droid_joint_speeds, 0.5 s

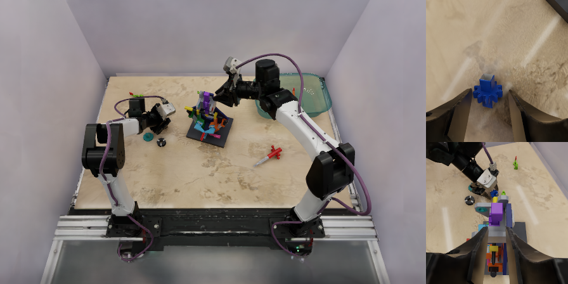R joints 24 98 89 -11 -46 -18, 398 -3 298, 30 92 -25, 95 -31 3, 25. L joints 0 112 62 3 31 49, 465 240 25, 58 -51 -63, -79 -56 -26, 47. Camera -155 12 954, 48 0 -87, 0 -100 0

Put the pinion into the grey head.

[0.00, 0.00, 0.00, 0.00, 0.00, 0.00, 0.71, 0.00, 0.00, 0.00, 0.00, 0.00, 0.00, 0.46]
